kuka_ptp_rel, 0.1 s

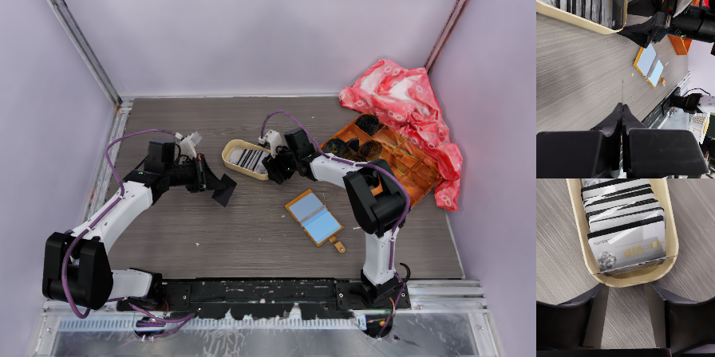R joints 28 112 68 -2 -20 -18, 394 -38 34, 40 61 -69, 82 -57 -3, 49. L joints -13 77 49 -18 38 -25, 285 119 148, 39 -73 -56, -24 -67 70, 1. Camera -158 -29 966, 49 1 -87, -1 -100 -2

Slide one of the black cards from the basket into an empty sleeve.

R: PTP_REL {A1 0.71, A2 1.89, A3 2.89, A4 -0.68, A5 0.75, A6 0.61}
R: GRIP(49.6)
L: GRIP(0.0)
